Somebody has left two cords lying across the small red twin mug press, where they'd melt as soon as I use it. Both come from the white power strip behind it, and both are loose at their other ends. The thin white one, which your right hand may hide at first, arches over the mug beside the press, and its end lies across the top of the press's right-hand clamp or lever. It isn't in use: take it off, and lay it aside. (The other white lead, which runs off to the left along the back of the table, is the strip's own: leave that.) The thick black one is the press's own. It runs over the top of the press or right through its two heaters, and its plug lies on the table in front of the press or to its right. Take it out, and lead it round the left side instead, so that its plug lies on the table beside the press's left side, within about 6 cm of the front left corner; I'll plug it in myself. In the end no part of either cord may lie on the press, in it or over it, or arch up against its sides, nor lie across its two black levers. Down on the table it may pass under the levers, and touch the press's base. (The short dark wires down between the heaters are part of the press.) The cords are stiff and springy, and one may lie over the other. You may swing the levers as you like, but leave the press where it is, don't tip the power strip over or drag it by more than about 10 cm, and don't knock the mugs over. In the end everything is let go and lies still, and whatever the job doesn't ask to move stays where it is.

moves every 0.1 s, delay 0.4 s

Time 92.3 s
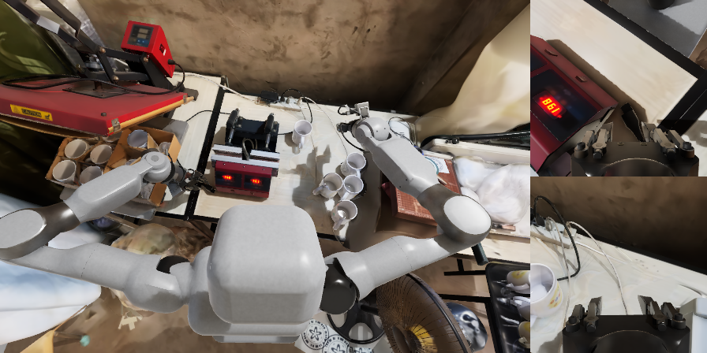C568 R591737411499578563598487518050e624656283 L441757344530595512418532453041e363653270

hold
hold
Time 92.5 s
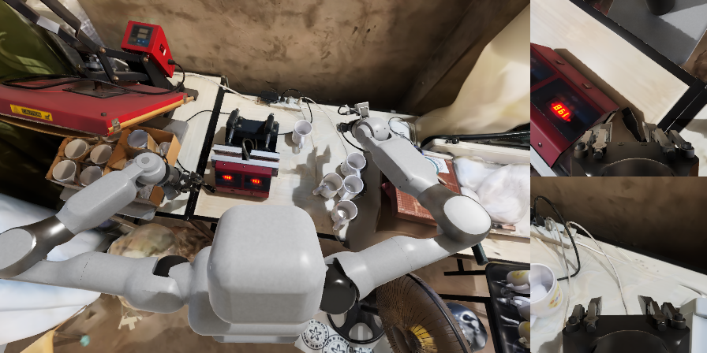C568 R591737411499578563598487518050e624656283 L441750340530594513418533453043e360658263

hold
hold
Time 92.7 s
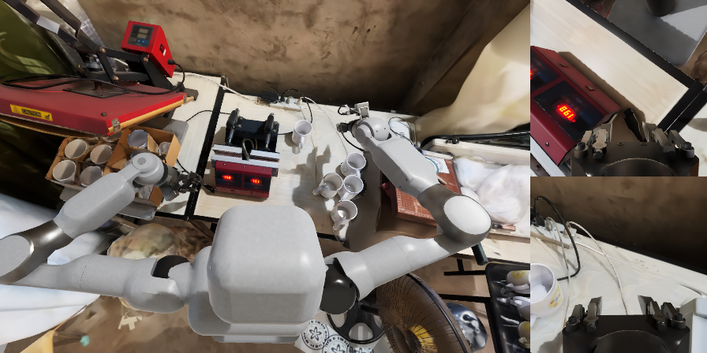C568 R591737411499578563598487518050e624656283 L441748340531594513418533453043e359659260

hold
hold
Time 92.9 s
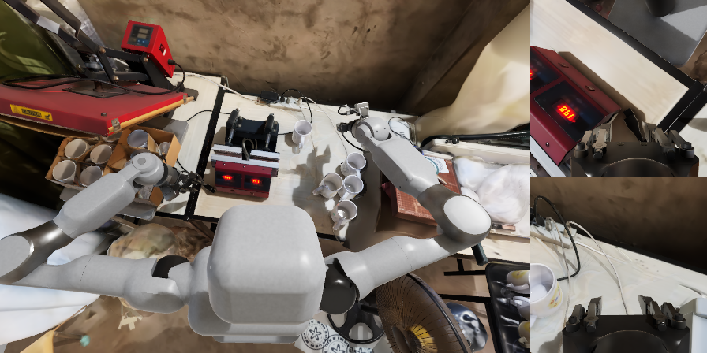C568 R591737411499578563598487518050e624656283 L441748340531594513418533453043e359659260

hold
hold
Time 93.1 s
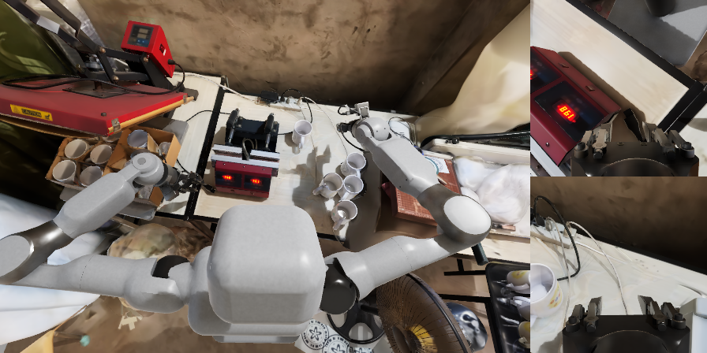C568 R591737411499578563598487518050e624656283 L441748340531594513418533454043e359659260

hold
hold
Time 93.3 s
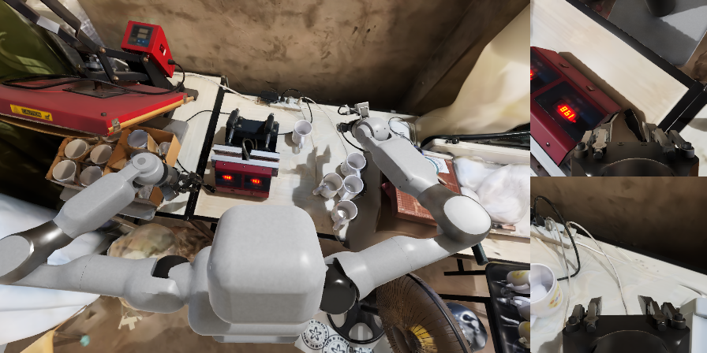C568 R591737411499578563598487518050e624656283 L441748340531594513418534454043e359659260

hold
hold
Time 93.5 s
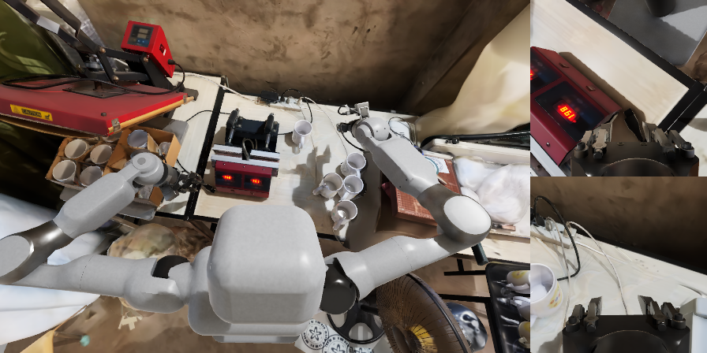C568 R591737411499578563598487518050e624656283 L442748340531594513418534454043e359659260

done
